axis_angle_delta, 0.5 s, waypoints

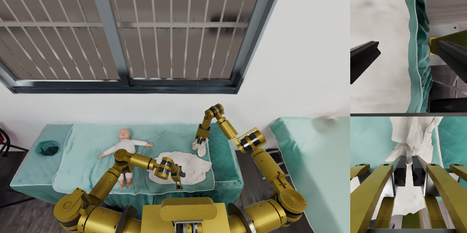R 544 -183 162, 5 2 -100, -34 -94 -4, 9. L 270 -30 83, -1 -26 -97, -100 7 -1, 90. Camera -87 47 1286, 62 -3 -78, -3 -100 1

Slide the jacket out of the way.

right position: 0.4 1.4 0.6; rotation: 0.14 -0.14 -0.98 4.5; gripper: 0.0
left position: 0.0 0.0 0.0; rotation: 0.94 -0.33 0.04 0.3; gripper: 9.1
